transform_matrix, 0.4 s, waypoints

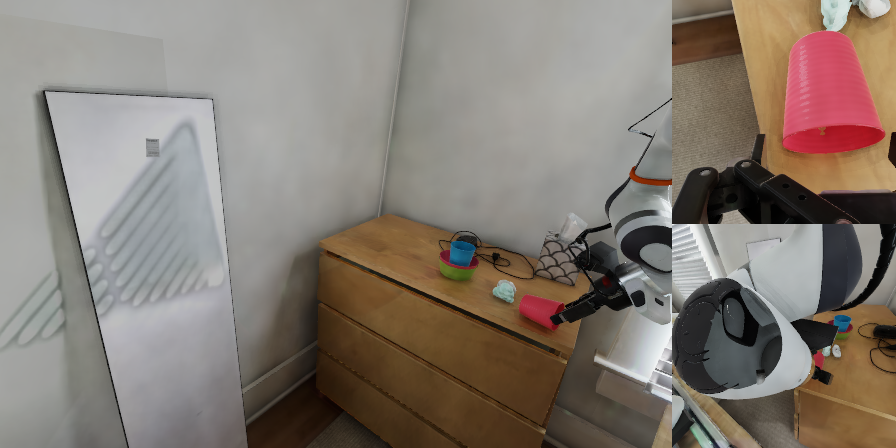R 342 -298 45, 58 -1 -82, -2 -100 -1, 89. Camera 164 589 516, 71 -60 -36, -62 -78 7
matrix: 0.815 -0.023 0.579 0.342 -0.025 -1.000 -0.005 -0.298 0.579 -0.010 -0.815 0.045; gripper: 0.089

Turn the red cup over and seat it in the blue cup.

matrix: 0.826 -0.008 0.563 0.350 -0.010 -1.000 0.001 -0.303 0.563 -0.007 -0.826 0.030
